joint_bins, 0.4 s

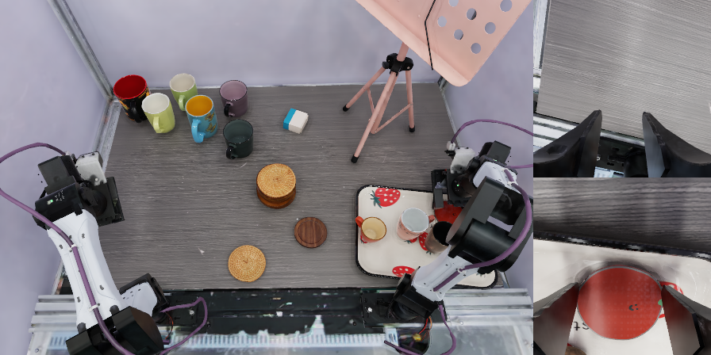R joints -35 95 56 -33 -10 -33, 271 -476 26, 35 -4 -94, 0 -100 4, 74. L joints 29 55 58 -64 7 12, 179 391 176, 48 13 -87, 27 -96 1, 38. Camera -172 10 951, 50 2 -86, -1 -100 -2

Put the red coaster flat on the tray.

128 128 128 128 128 128 201 128 128 128 128 128 128 112
